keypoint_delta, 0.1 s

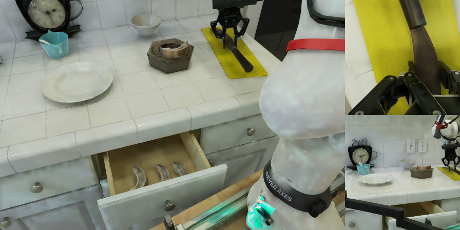R 219 474 886, 15 96 -24, -98 17 6, 37. Camera 714, 1 69 73, 100 -1 0

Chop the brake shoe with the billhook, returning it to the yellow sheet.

R500506509469507511541495507
